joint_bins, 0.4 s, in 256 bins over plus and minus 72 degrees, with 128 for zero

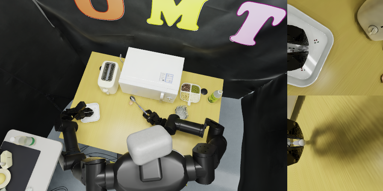R joints -32 -38 75 -105 116 -29 37, 385 -16 33, 53 37 -76, -57 82 -1, 14. L joints -13 35 2 -61 -21 2 -71, 438 406 24, 25 -46 -85, -88 -47 0, 12. Camera 72 7 1415, 31 -2 -95, -10 -99 -2

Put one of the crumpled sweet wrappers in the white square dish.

127 122 126 118 124 125 132 0 128 128 128 128 128 128 128 0
